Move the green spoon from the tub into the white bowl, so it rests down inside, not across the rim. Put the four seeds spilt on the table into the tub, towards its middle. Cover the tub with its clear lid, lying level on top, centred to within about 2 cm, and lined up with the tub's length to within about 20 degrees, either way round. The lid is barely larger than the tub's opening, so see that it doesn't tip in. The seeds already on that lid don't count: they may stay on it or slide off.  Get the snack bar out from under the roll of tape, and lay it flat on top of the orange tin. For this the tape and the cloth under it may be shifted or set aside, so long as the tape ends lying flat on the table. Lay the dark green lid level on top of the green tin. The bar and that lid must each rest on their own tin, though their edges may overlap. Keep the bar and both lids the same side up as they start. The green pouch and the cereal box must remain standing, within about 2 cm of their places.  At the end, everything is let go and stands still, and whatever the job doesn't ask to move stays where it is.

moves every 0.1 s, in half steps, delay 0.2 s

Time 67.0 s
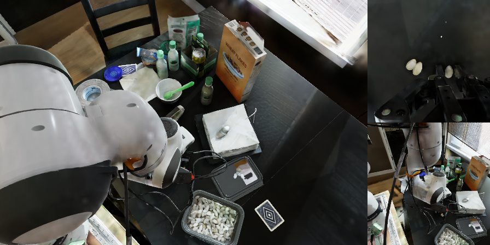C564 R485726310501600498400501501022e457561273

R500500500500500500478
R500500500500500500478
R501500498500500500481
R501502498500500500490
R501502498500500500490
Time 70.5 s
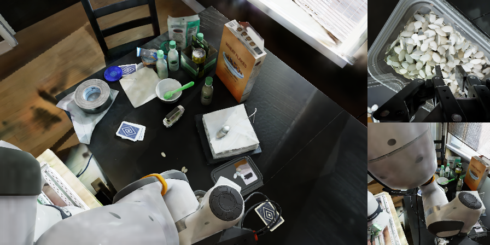C564 R519711264500600500404500470026e452555241

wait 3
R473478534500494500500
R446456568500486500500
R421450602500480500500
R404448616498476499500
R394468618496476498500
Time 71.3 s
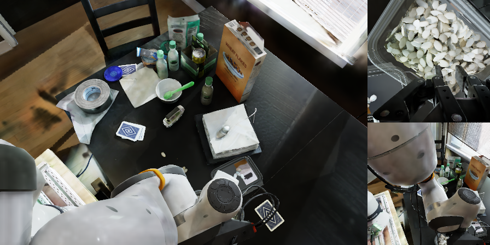C564 R517709271500600502406501466026e451554243

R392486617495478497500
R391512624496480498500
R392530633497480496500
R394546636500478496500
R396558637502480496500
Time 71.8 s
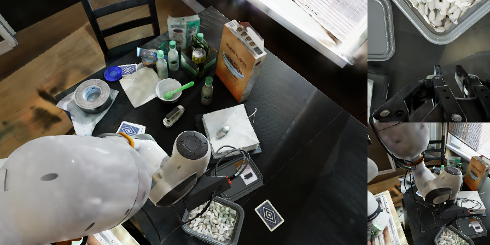C564 R499707295499600500413499450026e446550253

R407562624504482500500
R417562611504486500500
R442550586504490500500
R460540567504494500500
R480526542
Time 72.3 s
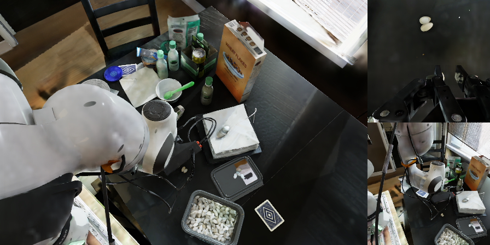C564 R480715318500600498422499437026e450554266

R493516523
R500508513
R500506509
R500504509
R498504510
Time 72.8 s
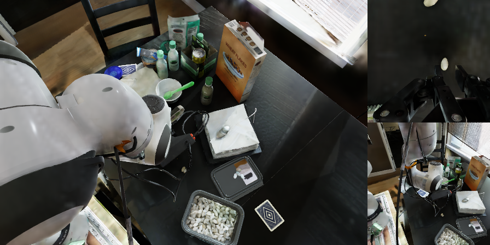C564 R476719323500600499424499435026e453557272

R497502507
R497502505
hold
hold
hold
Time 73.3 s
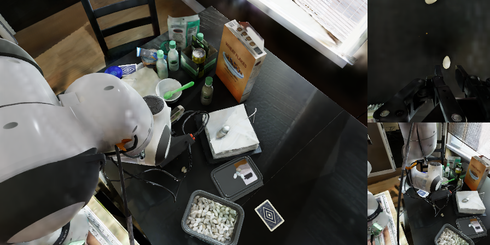C564 R476720324500600500423500436026e453558273

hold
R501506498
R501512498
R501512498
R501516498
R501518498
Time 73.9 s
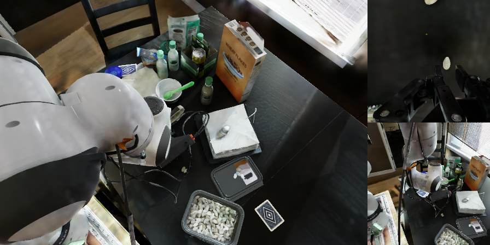C564 R476720324500600500423501436026e453558273

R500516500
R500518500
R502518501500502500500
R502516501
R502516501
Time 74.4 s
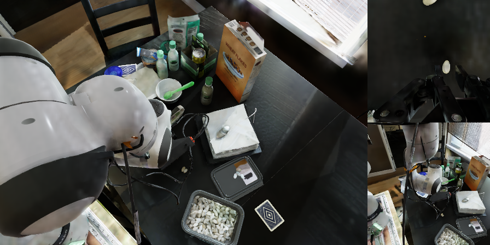C564 R476723323500600500423500436026e455560275

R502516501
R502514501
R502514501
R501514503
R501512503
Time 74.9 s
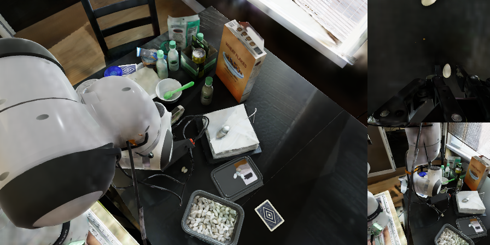C564 R476726323500600500423500437026e456562276

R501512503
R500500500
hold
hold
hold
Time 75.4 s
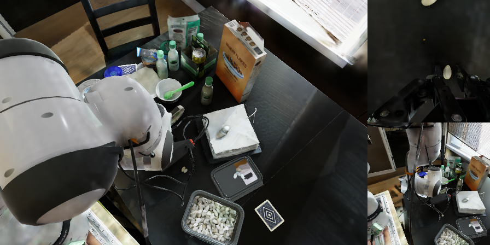C564 R476726323501600500423501436026e457563277

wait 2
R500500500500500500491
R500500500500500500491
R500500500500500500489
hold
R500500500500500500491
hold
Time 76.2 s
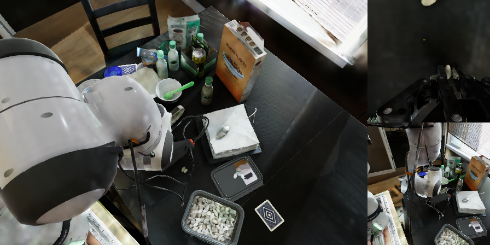C564 R476726323501600500423501436014e457563277

R500500500500500500488
R500502500500500500490
R500502500500500500490
R500502500500500500490
hold
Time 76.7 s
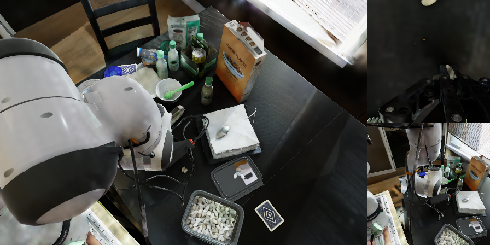C564 R476726323501600500423501436010e456562276

hold
R507474490500504500490
R515446478500506500490
R545422437500520500490
R572404393498530499490
R591398357496538498490
R595398339494540499490
R587410342494538499490
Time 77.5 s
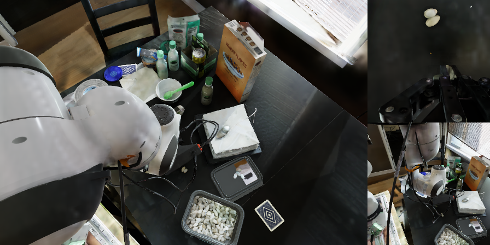C564 R484719318500600503416501446010e454558268

R579422354494536499490
R573442362495536502490
R574460367496536503490
R579484374496536503490
R585502379498536504490
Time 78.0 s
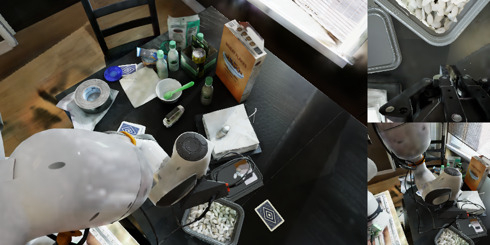C564 R504706291502600502404502471010e446550253

R582520391498534504490
R578536404499532506490
R562540430501526507490
R548538450501520507490
R528526473500514504490
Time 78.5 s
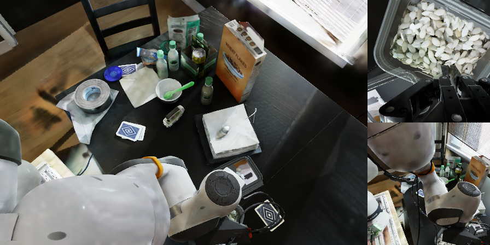C564 R520707269503600500400503493010e449553247

R513514486500508504490
R504504495498504504516
R499498497498502504516
R497496496498502504516
R496496498498502504507
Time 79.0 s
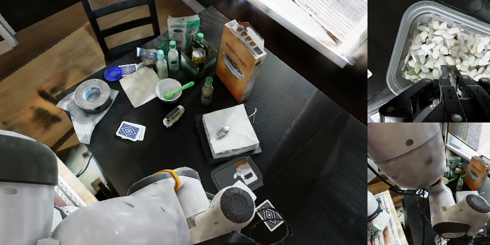C564 R525711264502600501400502500015e455557244

R496496498
R497496501
R497496501
R497496501
hold
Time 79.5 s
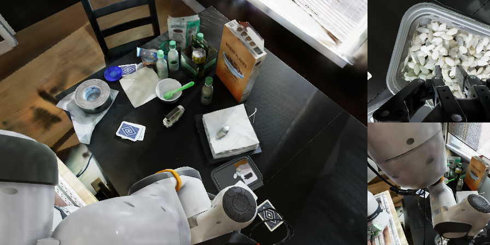C564 R525711264500600500400500501026e455557244

R499496497
R499498497
hold
hold
hold
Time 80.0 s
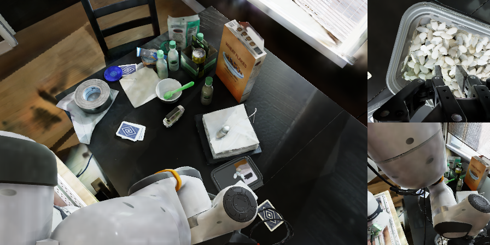C564 R525711264500600501400500501026e455557244

hold
R471480524500482500509
R444462549500464500509
R423454574498450499506
R414452585496442498500
R412464589496440498500
R416478589495438497500
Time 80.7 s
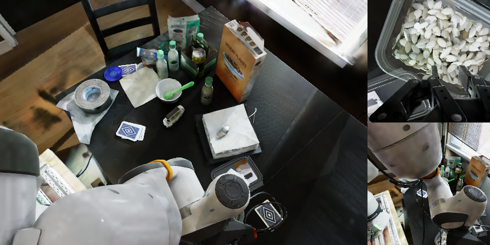C564 R520708273500600502401500486035e451554245

R424500591496438498500
R432516594496438498500
R442538596499438497500
R449554600502438496500
R455572600505440498500
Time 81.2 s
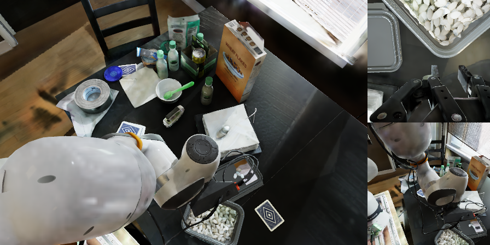C564 R505705290499600498413498451035e446550253

R459584598506442501500
R468578582506454501500
R478568567506464501500
R490548544506478501500
R501532527504488500500
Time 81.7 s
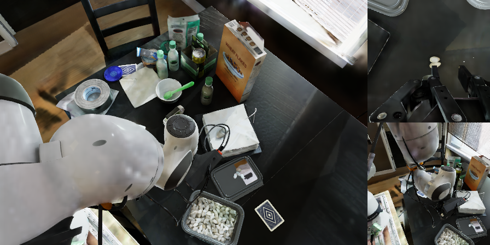C564 R495715306500600498435498424035e453555259

R508520517505494498500
R509514513505496498500
R507512512505496498500
R505512513505496498500
R502512510
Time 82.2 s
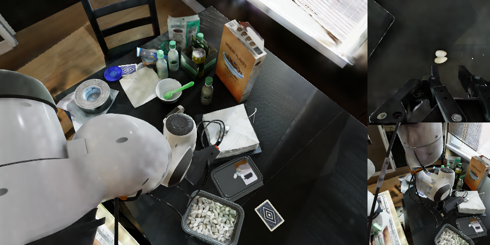C564 R494718309499600499440498420035e457558261

R501510507
R500506504
hold
hold
hold
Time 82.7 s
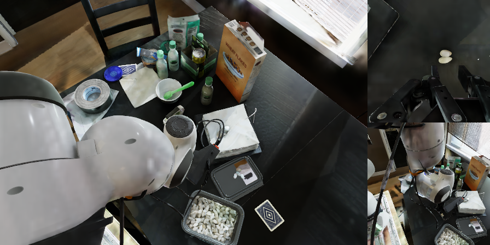C564 R494720310499600501441500419035e458560261

hold
hold
hold
hold
hold
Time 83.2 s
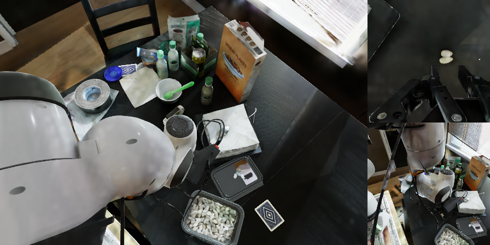C564 R494720310500600501441500419035e458560261

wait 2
R501504498
R501508498
R502512496
R504518497
R503522499
R504524502
R504528502501498503500
R505528503
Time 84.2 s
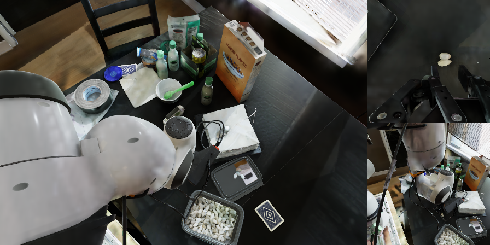C564 R495721309500600500441500419035e459560262

R505528503
R505526504
R503526504
R502524505
R502524505
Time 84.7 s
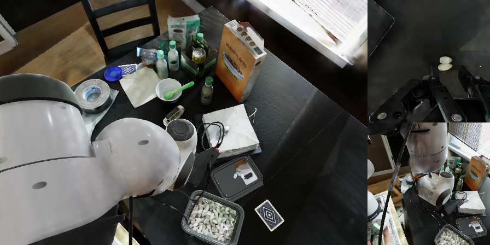C564 R495724309500600500442500419035e461562263

R502524505
R503524504
R501524503
R501524503
R501520503500500500495
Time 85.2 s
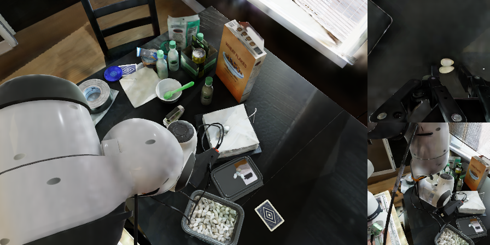C564 R495726309500600500442500419035e462564264

R500500500500500500495
hold
R498498499
hold
R498498499500500500470
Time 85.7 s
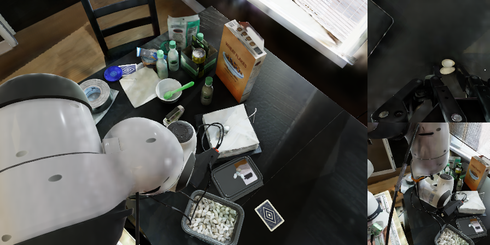C564 R496726309501600500442501418029e463564265

R498498499500500500470
R498498499500500500474
R498498499500500500481
R498498499500500500481
R498498499500500500481
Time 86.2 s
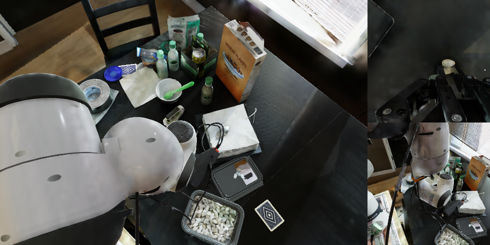C564 R496726309501600500442501418019e462564264

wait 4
R499470493500504500490
R501442485500508500490
R514412456500526500490
R524394425497540501490
R534392399496548500490
R537398387495552502490
R540422382495554502490
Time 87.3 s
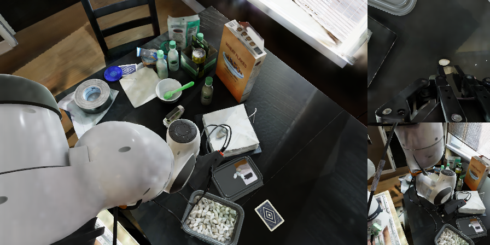C564 R499716305501600502431502428019e456557259

R547442381496556503490
R552472381500556504490
R557496383502556505490
R560522391505554504490
R565540400505552504490
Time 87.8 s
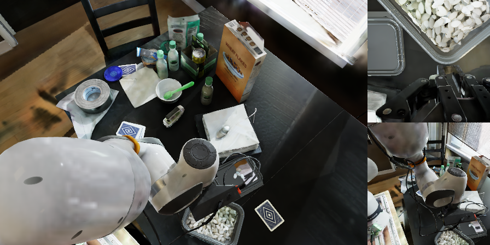C564 R509703284502600499410502457019e444549251

R555548429505544504490
R547552451505536504490
R534542479505524504490
R526532497504514502490
R520522505504506502514
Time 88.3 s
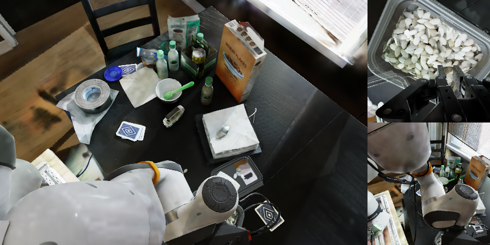C564 R516707266501600499401501484019e448552246

R516514508502502501507
R514512507502502501507
R513512506
R511512505
R508510502
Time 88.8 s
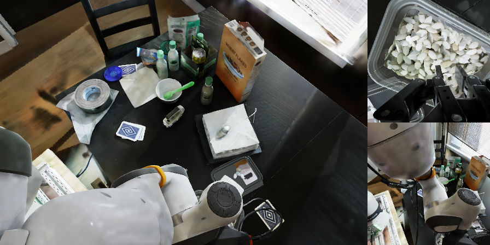C564 R518709265501600500401501488025e450554245

R504506500
hold
hold
hold
R497496501
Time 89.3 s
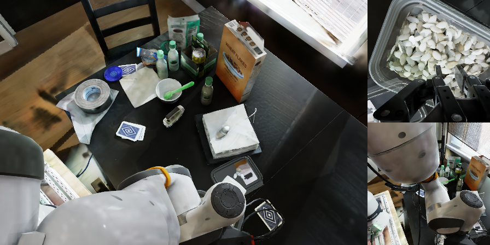C564 R519711266500600501401500488025e452555245

R497496501
R497496501
R498496499
R498496499
R498496499
R498496499
R498496499
R498496499
R496498498
R496498498
R496500500
R496500500
R496500500
R496500498
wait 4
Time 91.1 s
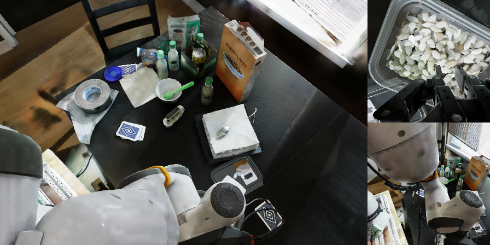C564 R519710266500600501401500488025e452554245

R484480530500518500500
R468458560500536500500
R458452595498550499500
R453450615496558498500
R452468621496562498500
R454488622496564500500
R455522611497566501500
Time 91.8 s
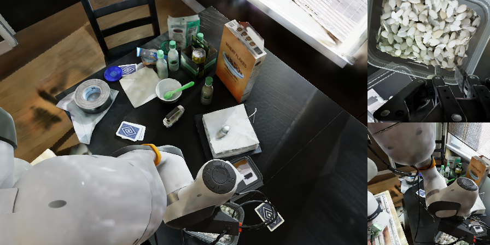C564 R514705280500600501401500511025e447551252

R454548602497566501500
R455574587500564500500
R458592580501562498500
R463590560503550499500
R469582543503540499500
